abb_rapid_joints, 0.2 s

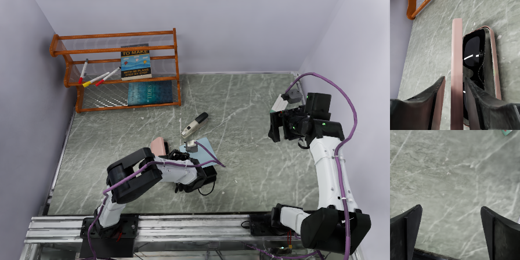R joints -9 69 65 -48 -16 -20, 294 -318 208, 62 18 -76, 27 -96 -1, 79. L joints -65 118 65 -56 -73 -59, 252 118 67, 83 48 -28, 14 -67 -73, 30. Camera -135 4 952, 50 -1 -86, -1 -100 1
T_ROB_R: MoveAbsJ [-9.5,69.2,64.6,-48.4,-16.5,-19.7], vmax, fine, tool0;
T_ROB_R: g_MoveTo 78.7;
T_ROB_L: MoveAbsJ [-65.1,117.7,65.2,-55.6,-73.2,-59.2], vmax, fine, tool0;
T_ROB_L: g_MoveTo 29.9;

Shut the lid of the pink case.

T_ROB_R: g_MoveTo 79.0;
T_ROB_L: MoveAbsJ [-64.1,110.0,60.5,-43.6,-69.6,-57.2], vmax, fine, tool0;
T_ROB_L: g_MoveTo 36.3;
